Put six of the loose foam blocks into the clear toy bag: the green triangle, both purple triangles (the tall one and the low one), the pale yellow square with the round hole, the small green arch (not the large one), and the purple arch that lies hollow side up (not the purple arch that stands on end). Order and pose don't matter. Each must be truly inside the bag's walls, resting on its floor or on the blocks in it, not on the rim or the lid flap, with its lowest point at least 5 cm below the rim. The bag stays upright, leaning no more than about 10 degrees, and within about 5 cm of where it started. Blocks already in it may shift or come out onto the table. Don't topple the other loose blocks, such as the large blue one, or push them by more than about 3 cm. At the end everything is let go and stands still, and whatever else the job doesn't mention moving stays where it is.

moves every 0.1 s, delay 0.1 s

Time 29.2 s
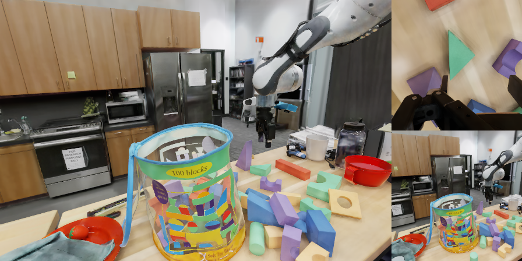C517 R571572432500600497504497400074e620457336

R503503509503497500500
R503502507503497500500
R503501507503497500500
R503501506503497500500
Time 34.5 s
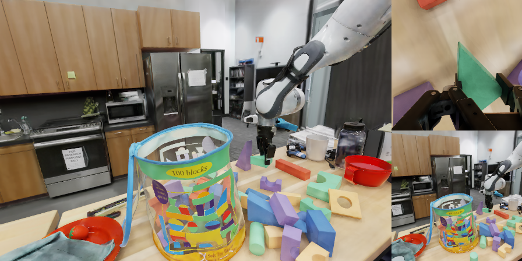C517 R572590430500600501505501400046e618460342

R503493494
R501496498
hold
R499502502
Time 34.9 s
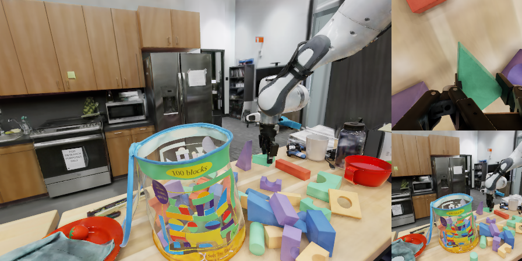C517 R574588428500600500505500400046e619458339

R499503502
R499503502
R499503503
R499503503
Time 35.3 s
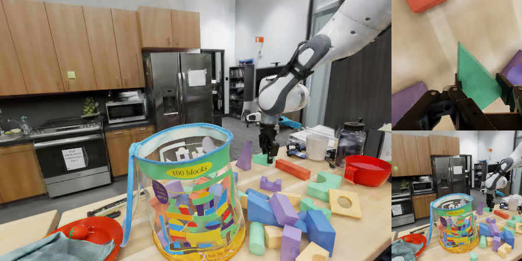C517 R574588428500600500506500400046e619458339

R498503503
R498503503
R498503503
R498502503
R498500503
R498499504
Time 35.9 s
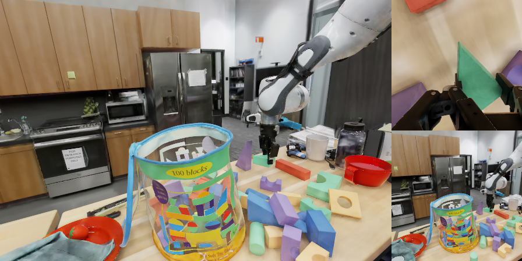C517 R574589427500600500506500400046e619459339

R498499503
R499500502
hold
hold
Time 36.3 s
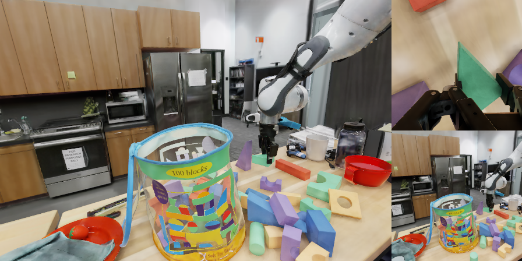C517 R573588428500600500506500400046e619459339

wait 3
R490481492500497498490
R481462484501495496490
R473445476501493494490
R472432470502492492490
R474426467503492491490
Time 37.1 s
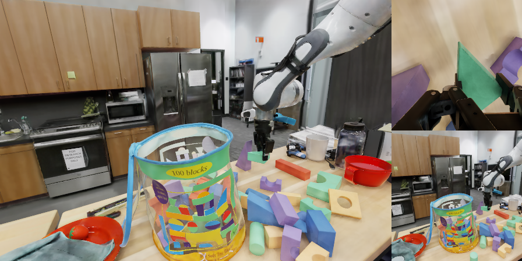C517 R565579425501600500513499401046e619457335

R477427467504493490490
R480429468504494490490
R481432470504494490490
R481433471504494490490
